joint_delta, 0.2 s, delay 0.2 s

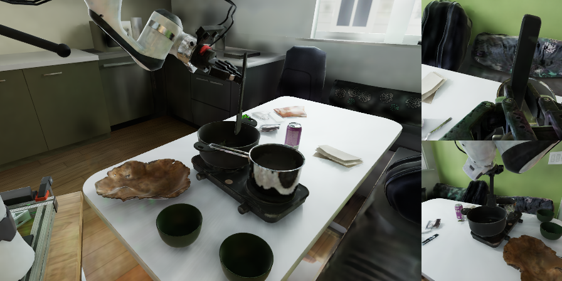R joints 35 21 -1 -99 -74 109 -63, 683 207 372, 63 -67 -39, -73 -68 -1, 21. Camera 296 -521 567, 33 83 -45, 93 -37 0

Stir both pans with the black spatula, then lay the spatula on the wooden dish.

R497550487472470534576479
